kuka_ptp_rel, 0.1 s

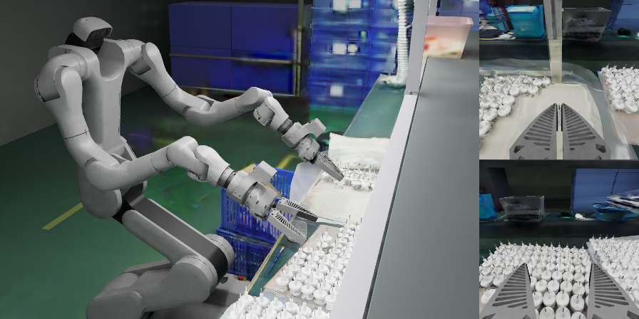R joints -67 1 -1 -102 1 -55 -1, 514 -215 142, 90 1 -44, 1 -100 -1, 119. L joints 56 24 13 -93 -53 62 35, 499 270 110, 77 5 -64, 6 -100 -1, 8. Base. Camera 818 -1480 808, -34 87 -34, 93 37 0

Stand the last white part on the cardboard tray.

L: PTP_REL {A1 -1.20, A2 -0.76, A3 2.28, A4 0.64, A5 0.44, A6 0.00, A7 -1.42}
L: GRIP(4.2)
